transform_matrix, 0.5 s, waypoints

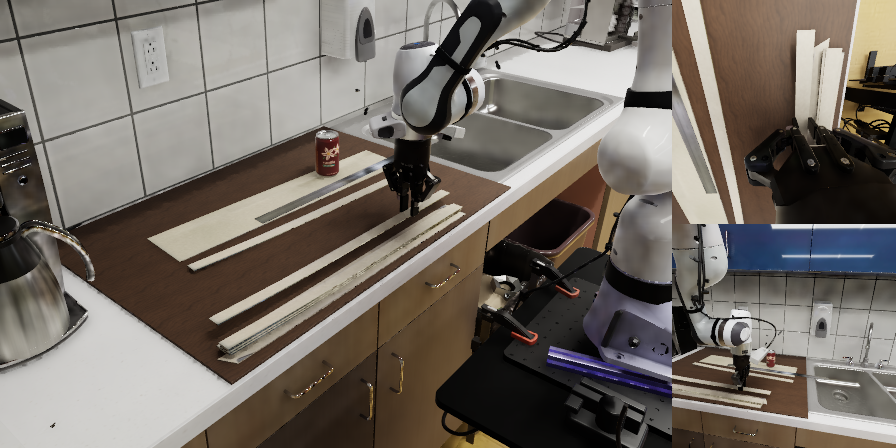R 485 -66 229, -1 0 -100, -100 5 1, 24. Camera -171 959 881, 56 -67 -50, -77 -64 0
matrix: -0.055 -0.998 -0.011 0.485 -0.999 0.055 -0.001 -0.066 0.002 0.011 -1.000 0.229; gripper: 0.024

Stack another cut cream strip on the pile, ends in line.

matrix: -0.054 -0.999 -0.004 0.444 -0.999 0.054 0.006 -0.047 -0.006 0.004 -1.000 0.236; gripper: 0.000
